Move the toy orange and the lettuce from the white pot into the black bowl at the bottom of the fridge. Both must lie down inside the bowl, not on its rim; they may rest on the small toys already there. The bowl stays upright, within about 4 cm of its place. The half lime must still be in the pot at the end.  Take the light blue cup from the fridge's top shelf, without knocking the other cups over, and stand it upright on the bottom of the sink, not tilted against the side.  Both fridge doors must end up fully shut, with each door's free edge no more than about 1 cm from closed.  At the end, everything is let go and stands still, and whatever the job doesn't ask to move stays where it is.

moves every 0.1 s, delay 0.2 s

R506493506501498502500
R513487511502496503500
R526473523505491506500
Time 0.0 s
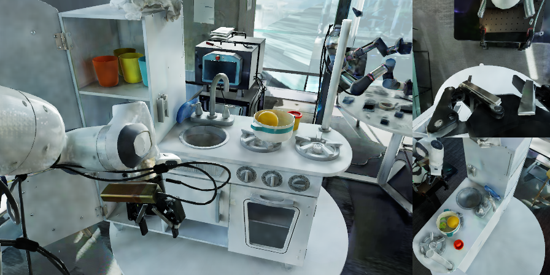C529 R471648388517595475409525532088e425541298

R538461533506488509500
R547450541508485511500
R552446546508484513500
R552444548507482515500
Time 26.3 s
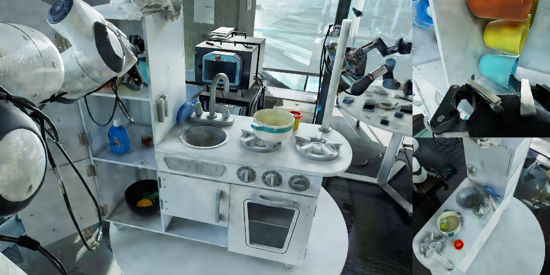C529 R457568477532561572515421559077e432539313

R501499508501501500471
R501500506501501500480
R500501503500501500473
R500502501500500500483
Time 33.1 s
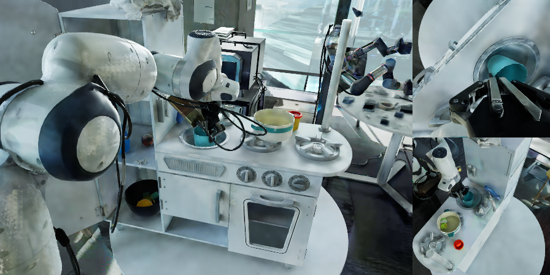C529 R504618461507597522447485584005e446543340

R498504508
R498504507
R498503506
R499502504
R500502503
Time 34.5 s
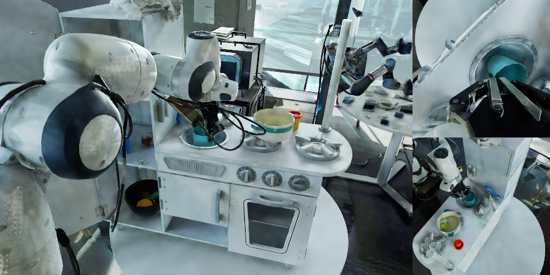C529 R503618464507597523446484582005e446544341

R501501499499500500519
R501498499500500500510
R500494499
R500492499
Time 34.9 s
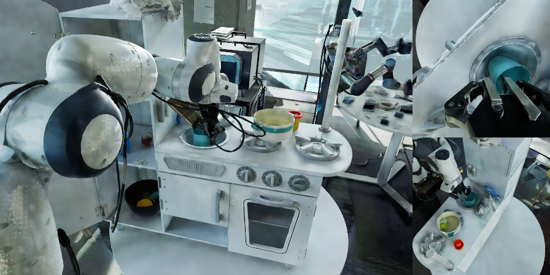C529 R503621464507597522446485583025e446544342

R500493499
R499495498
R498497497
R498499497
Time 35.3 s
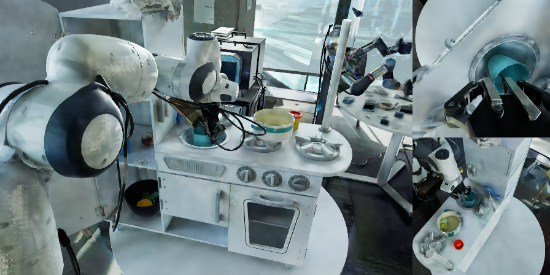C529 R504620464507597522446485583025e446544342

R498500497
R498489497
R498478497
R501462498500501501500
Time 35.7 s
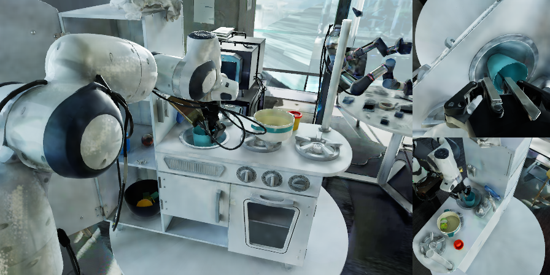C529 R504618464507597523446484583025e446544341

R505450498500502500500
R519451496499507500517
R532457493498512500517
R553465489497520500514
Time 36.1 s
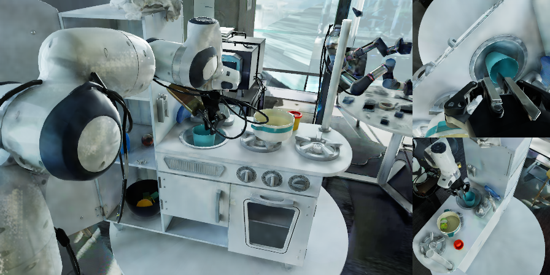C529 R504608463506597523446484583027e446543340

R569471488495525499505
R574478490491526495500
R572483495488524491500
R561490502482519484500
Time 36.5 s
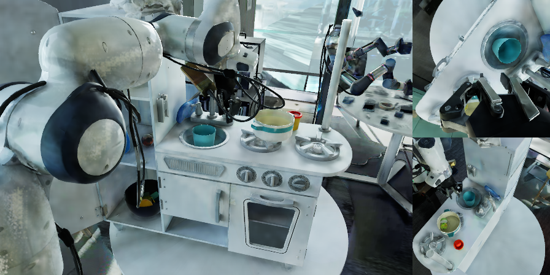C529 R517595456508598520460485591042e449544342

R553494505477515478500
R546496508475512475500
R542496509475510474500
R537495508478508477500
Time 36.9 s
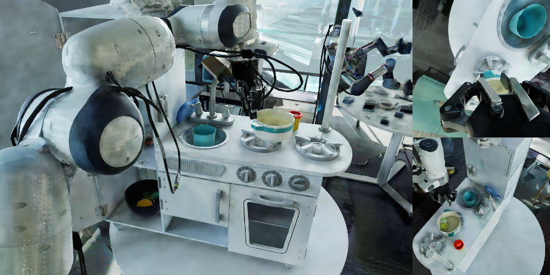C529 R533591452520598502474503597042e453551353

R532494508481507479500
R525493507486505483500
R520493507490504486500
R515493506494503490500
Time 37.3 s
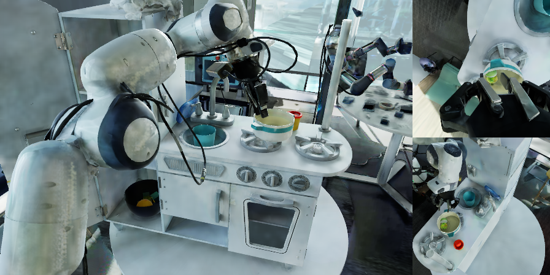C529 R540592452534592482482525595042e456560366

R513493504497502492500
R511494503498501493500
R510495502498501494500
R509496502498501495500
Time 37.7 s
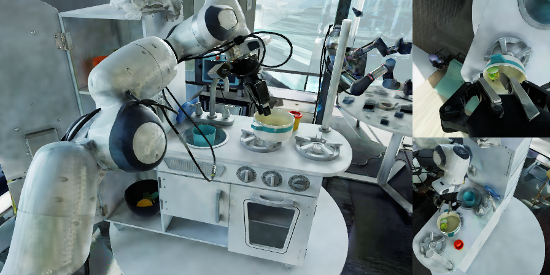C529 R543591453540588476486532594042e458567372

R508496502498501495500
R507498502498500495500
R505500502498500497500
R503500502e501504503
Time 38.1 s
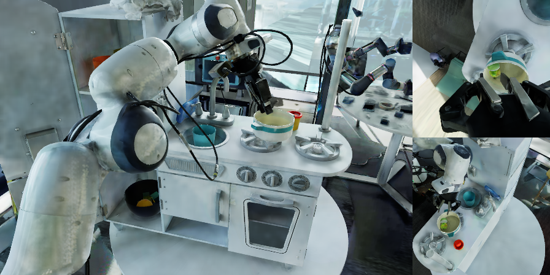C529 R544590453542587475487533593042e458568373

hold
hold
hold
hold
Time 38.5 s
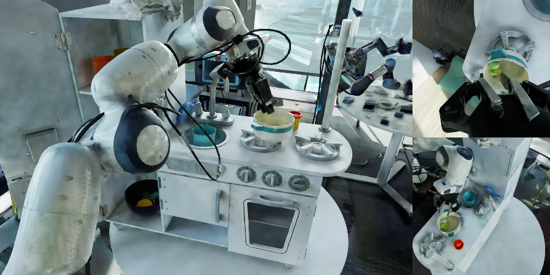C529 R545590454544586473488535593042e459570374

hold
hold
R498501500
R498501500
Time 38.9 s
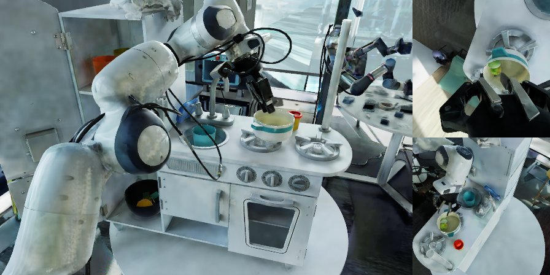C529 R546589453545585473489535593042e459570375

R498501500
R498501500
R498501500
R498501500
R498501500
R498501500
R498501500
R498501500
R503507502501500501500
R508513504502499502500
R514518506503499503500
R519522508504498503500
R522522509504498503500
R521522509503498502500
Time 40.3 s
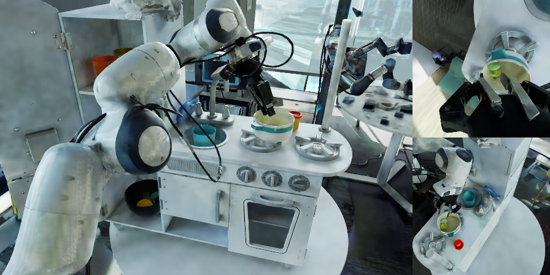C529 R546592453543586473488535593042e459570375

R519522510503498500500
R517521511
R513521509e503503501
R511520505e501500499
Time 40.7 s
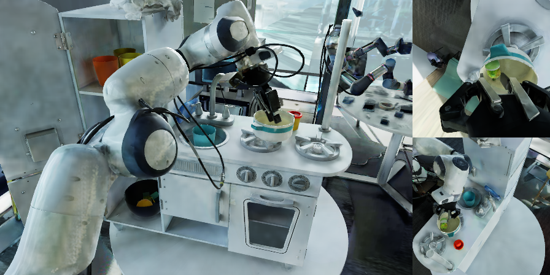C529 R552598455541588476486533593042e462572375

R510520503
R509519500e498495496
R507515499
R505511498
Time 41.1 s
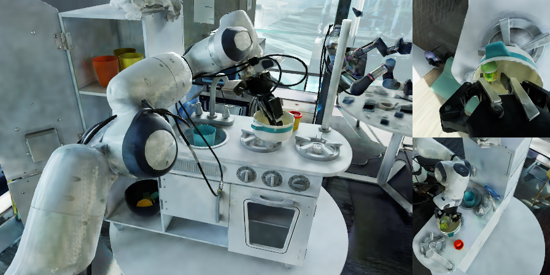C529 R554605456541588476484532593042e462572375

R502505498
hold
hold
hold
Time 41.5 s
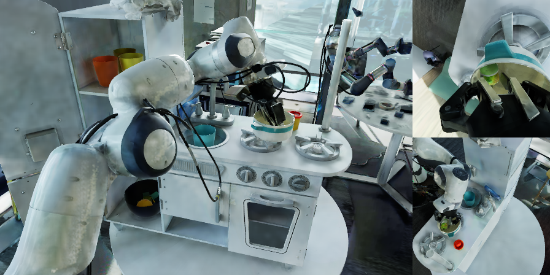C529 R556608456541588477483532593042e462571374

hold
R501500500501502499460
R501500500500501499460
R502499500500501499462
